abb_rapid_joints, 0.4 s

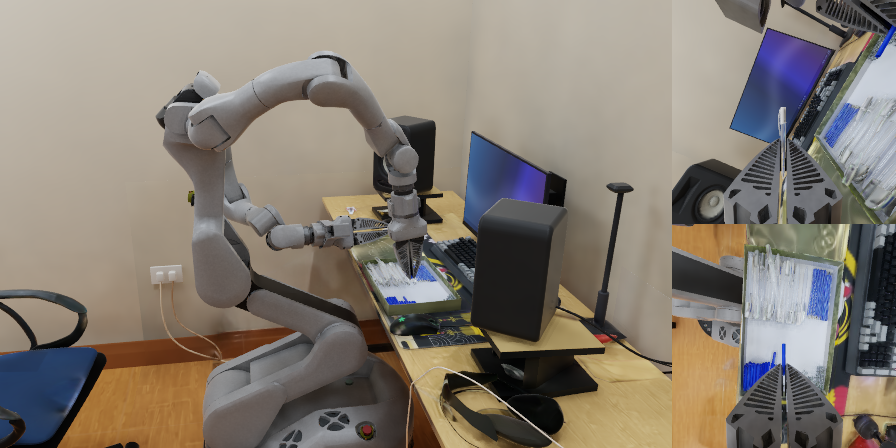R joints 41 -25 -150 -102 61 -29 33, 528 -183 85, 12 -1 -99, 99 12 12, 4. L joints 81 19 68 -117 19 72 56, 511 45 133, 99 15 -3, 4 -44 -90, 8. Camera 90 -1757 823, 14 93 -34, 99 -14 0
T_ROB_R: MoveAbsJ [41.2,-24.9,-149.6,-102.3,61.1,-29.2,33.1], vmax, fine, tool0;
T_ROB_R: g_MoveTo 4.4;
T_ROB_L: MoveAbsJ [81.0,19.3,67.7,-117.5,19.1,71.9,55.5], vmax, fine, tool0;
T_ROB_L: g_MoveTo 7.6;

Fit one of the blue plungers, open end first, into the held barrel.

T_ROB_R: MoveAbsJ [47.7,-19.4,-142.7,-110.6,63.2,-35.1,26.6], vmax, fine, tool0;
T_ROB_R: g_MoveTo 1.4;
T_ROB_L: g_MoveTo 0.0;
